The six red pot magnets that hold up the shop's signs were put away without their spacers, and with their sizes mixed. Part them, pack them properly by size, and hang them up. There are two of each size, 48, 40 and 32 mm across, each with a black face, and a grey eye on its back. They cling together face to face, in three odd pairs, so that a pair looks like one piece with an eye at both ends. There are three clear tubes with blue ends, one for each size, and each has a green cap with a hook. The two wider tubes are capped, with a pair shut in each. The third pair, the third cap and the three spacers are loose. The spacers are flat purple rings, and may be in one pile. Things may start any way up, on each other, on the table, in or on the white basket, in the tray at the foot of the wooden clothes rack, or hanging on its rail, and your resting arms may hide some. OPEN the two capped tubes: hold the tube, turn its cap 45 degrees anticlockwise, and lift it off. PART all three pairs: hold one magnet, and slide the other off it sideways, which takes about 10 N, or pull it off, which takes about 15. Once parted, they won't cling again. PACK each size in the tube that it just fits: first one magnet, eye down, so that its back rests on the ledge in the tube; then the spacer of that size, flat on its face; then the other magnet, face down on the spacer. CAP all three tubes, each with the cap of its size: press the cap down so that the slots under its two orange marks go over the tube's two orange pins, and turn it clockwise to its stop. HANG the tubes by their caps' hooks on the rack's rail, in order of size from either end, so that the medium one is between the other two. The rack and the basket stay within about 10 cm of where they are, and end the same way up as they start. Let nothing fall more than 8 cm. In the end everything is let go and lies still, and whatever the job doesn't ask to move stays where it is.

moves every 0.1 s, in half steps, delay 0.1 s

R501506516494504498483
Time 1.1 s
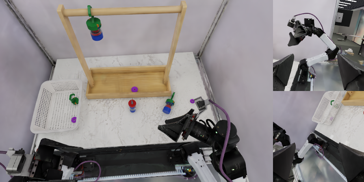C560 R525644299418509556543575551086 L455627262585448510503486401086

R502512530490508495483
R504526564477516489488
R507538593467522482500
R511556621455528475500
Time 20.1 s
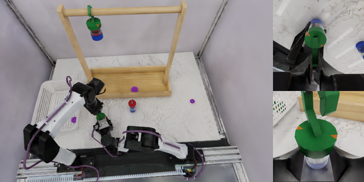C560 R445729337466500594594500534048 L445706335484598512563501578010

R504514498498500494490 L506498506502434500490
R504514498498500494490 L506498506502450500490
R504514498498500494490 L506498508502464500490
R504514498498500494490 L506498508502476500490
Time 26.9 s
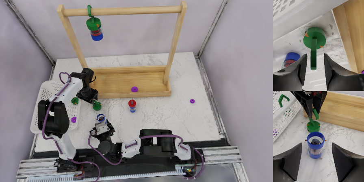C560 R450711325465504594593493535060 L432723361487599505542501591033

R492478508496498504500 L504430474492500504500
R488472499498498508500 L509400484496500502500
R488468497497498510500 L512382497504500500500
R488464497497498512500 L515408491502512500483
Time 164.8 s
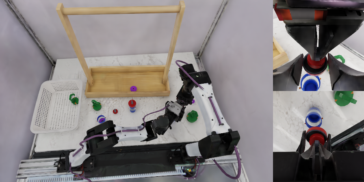C560 R559689339513597520583500444007 L561693340566495575575494434048

R511494491 L481588511492494528490
R508494492 L481590513492492528490
R508496494 L479590513492492528490
R504498496 L479592515492492530490
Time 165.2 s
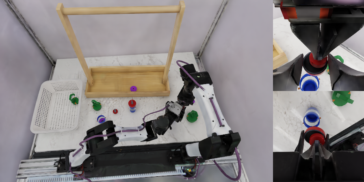C560 R561687338516596522583499444007 L560698340566501575575498434048

R496510502 L485554515497494516490
R485522515498500508493 L504486506502500494490
R481524523500500508493 L520432495507504476490
R481522521500500508493 L525420491508504472490
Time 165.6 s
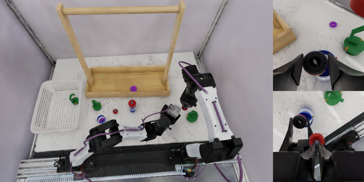C560 R563686336519596521583496444007 L555715343561517578578509438048

R483520517500500508493 L522422493508504472490
R485514509500500508493 L520424497508504474490
R490510501500502506493 L518430499507504476490
R494504500 L514440497505504480490
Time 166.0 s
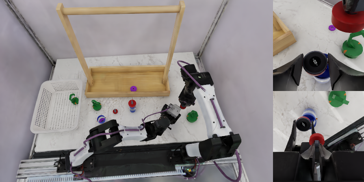C560 R562688338516596521583498444007 L556711343561512578578506438048

R496500498 L510452497505502486490
L506468496502502492490
R500498496 L504484496
R502498496 L502500496
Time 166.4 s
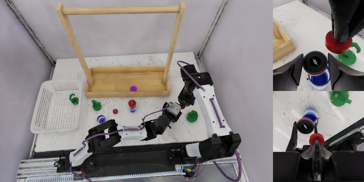C560 R561688338516597521582499443007 L558704344562505578578501438048

R502498496 L500512496
R502498496 L500514496
R502498496 L500514496
R502498496 L500514496
R502498496 L498514496
L498514496
L498514498
L498514498
